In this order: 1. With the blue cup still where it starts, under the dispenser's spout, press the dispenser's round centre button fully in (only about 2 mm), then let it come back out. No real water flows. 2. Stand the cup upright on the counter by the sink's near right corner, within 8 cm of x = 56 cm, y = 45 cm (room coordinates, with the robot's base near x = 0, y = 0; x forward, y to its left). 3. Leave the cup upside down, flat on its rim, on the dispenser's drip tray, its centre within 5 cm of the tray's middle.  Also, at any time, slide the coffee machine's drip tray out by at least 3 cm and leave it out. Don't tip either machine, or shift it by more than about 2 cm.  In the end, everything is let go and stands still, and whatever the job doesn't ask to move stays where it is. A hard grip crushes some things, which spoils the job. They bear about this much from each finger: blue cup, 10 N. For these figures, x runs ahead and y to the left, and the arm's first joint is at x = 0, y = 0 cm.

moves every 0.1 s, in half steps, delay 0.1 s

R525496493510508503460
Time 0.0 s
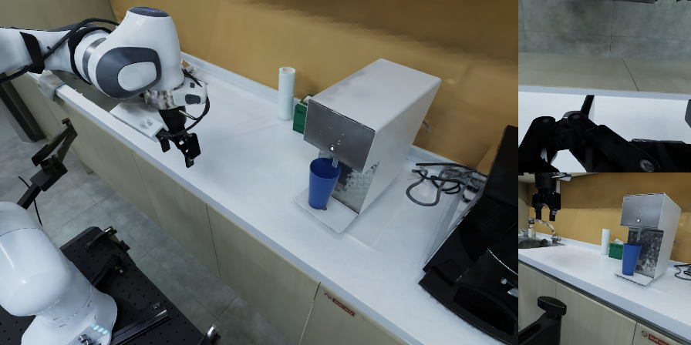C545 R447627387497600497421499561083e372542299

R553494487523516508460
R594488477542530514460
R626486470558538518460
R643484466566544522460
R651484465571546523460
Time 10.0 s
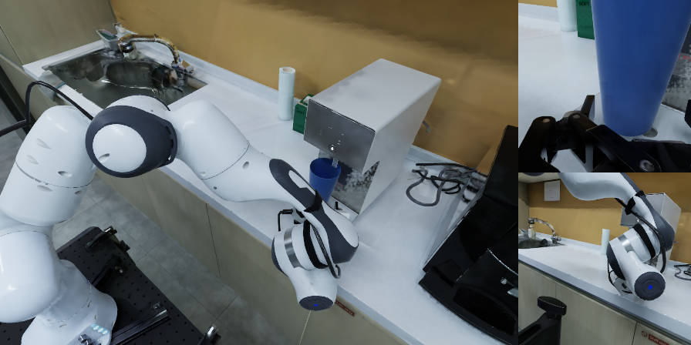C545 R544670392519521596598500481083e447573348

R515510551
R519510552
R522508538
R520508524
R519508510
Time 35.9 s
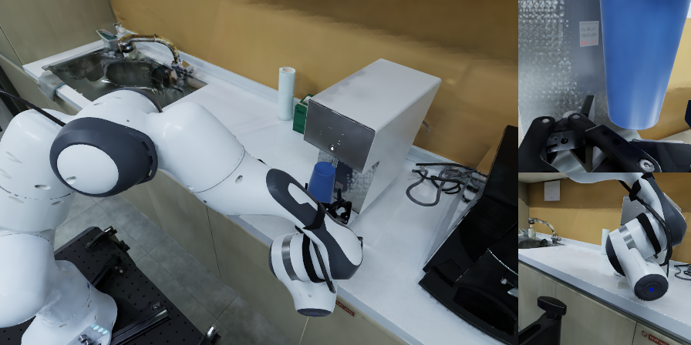C545 R543650385521499598402499521081e446565334

R533510362517528555465
R552518376521532566475
R569522387525538574485
R578530392526542578494
R584532393526542580500
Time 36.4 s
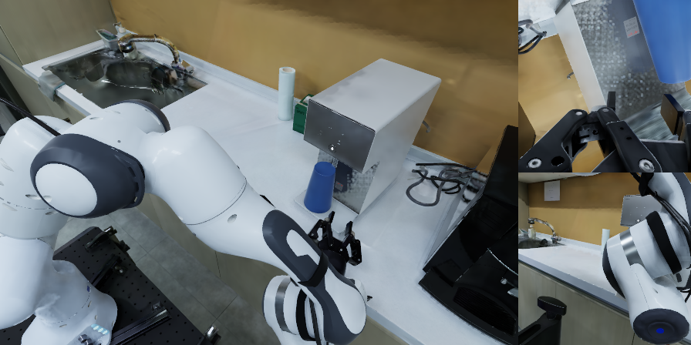C545 R552652359541498591415463537045e448565326

R586532393524542580500
R588530393524542580500
R590530391524544580500
R592530389526544580500
R592532389526544580500e513514485
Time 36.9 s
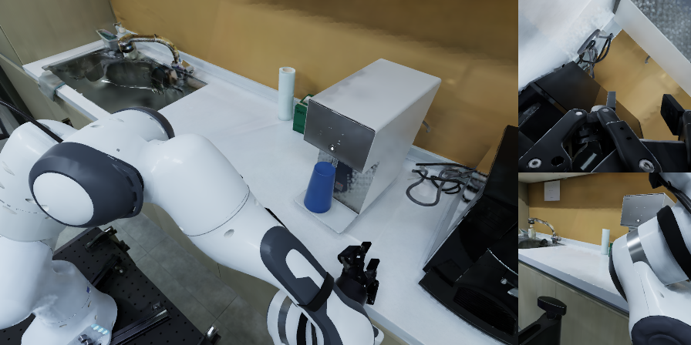C545 R567657338562510578456422545045e449567323

R593534384526544580500e521522484
R597536380526544580500
R599542384524540578500
R605548385521538574500
R605556407513528555500
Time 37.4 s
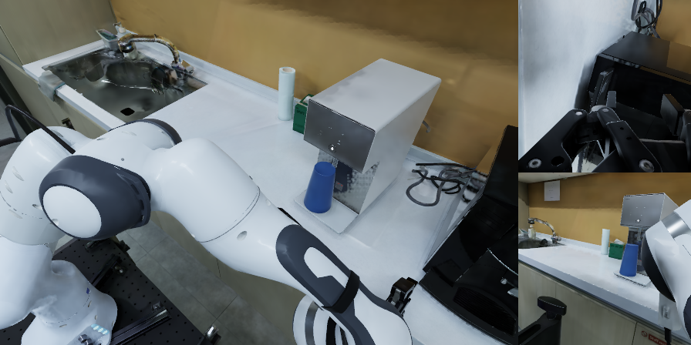C545 R584661317572530562511406533045e453571321

R605564427506518538500
R576556456500508522500
R550546473497504514500
R527528483495502511500
R515512486495502507500
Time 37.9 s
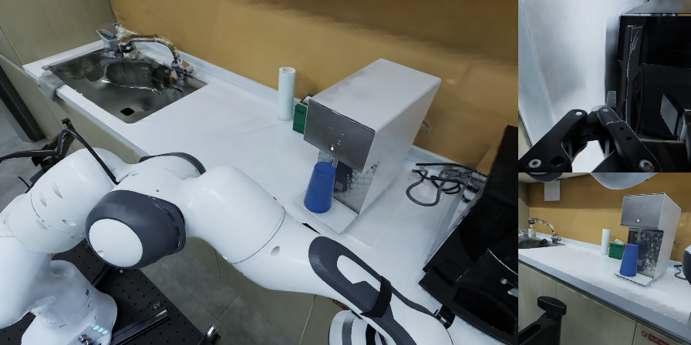C545 R597668308571539558530408525045e461583318

R507504485493502507500
R503502486492502505500
R501502488494502505500
R499504494
R498504498
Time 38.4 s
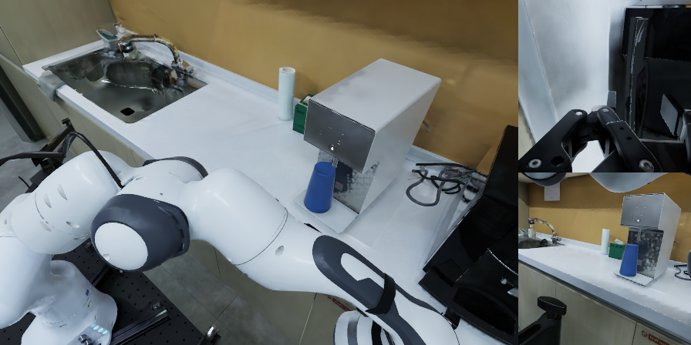C545 R599669306571542557533409527045e462585318

R498504500
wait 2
R517510512
R535520525
R554528537
R565536546
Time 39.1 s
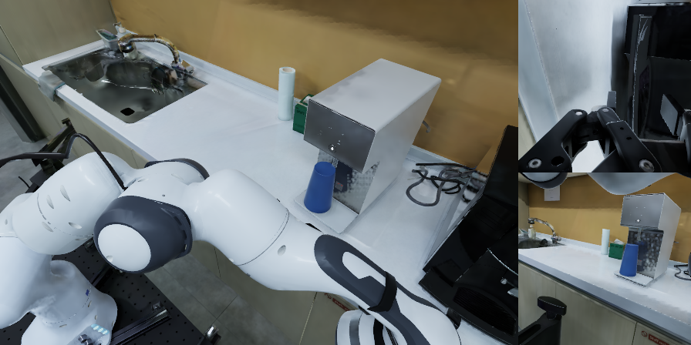C545 R601670307570543557534410527045e462587318

R563534544
R558530537
R551522529
R549518525
R536510517
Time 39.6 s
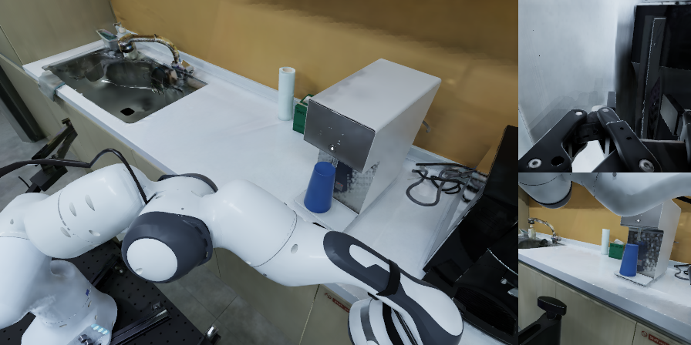C545 R609676314569545557535411528045e466596319

R527504509
R518500504504502496460
R512498501504502496460
R510498499504502498460
R508496497504502498469
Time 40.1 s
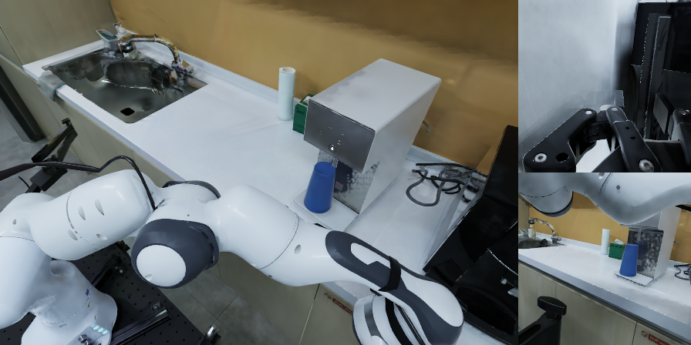C545 R612677316569544557534410529027e467601319

R504504496504502498478
R504504496504502498478
R504504496504502498478
R504504496
R504504496
R504504496
R504504496
R504504496
R504504496
R504504496
R504504496
R504504496
R504504496
R504504496
R504504496
R504504496
R504504496
R504504496
R504504496
R504504496
R492504485
R481504472
R472502463
R465502455
R461502452
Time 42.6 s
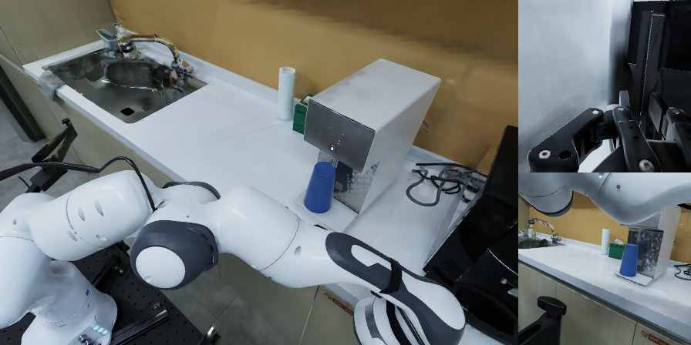C545 R612676316569543558534410527022e467601319

R463502453
R463502455
R464502457
R464502457
R462502458
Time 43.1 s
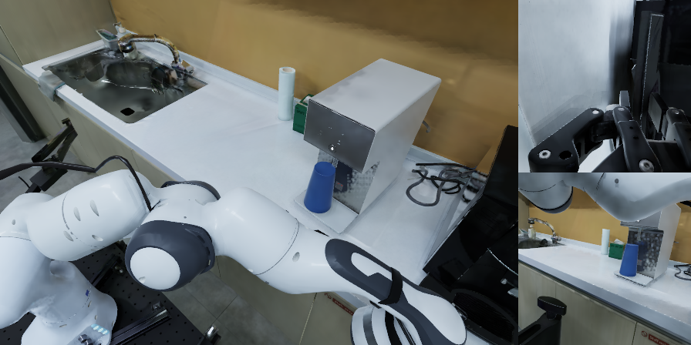C545 R609676313569543558533409526022e467599317

R462502458
R464502459
R468502465
R471502469
R475502472
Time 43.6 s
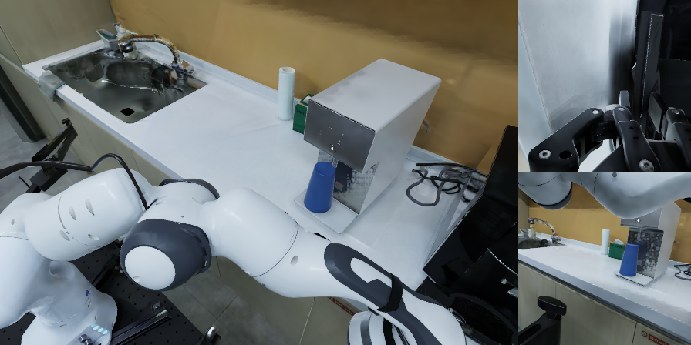C545 R607676310569542558533409526022e466597317

R475502474
R475502474
R475502474
R478502476
R482502482
